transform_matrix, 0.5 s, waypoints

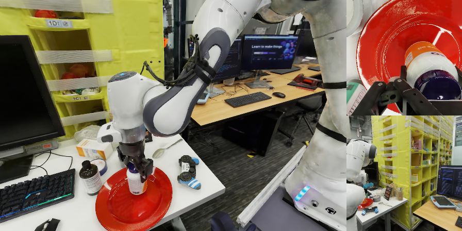R 438 -386 90, 2 1 -100, -27 96 0, 63. Camera 579 -16 533, -55 -68 -49, -78 63 0
matrix: -0.964 -0.267 0.017 0.438 -0.267 0.964 0.006 -0.386 -0.018 0.001 -1.000 0.090; gripper: 0.063

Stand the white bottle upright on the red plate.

matrix: -0.941 -0.337 0.044 0.422 -0.337 0.942 0.009 -0.376 -0.044 -0.006 -0.999 0.099; gripper: 0.023
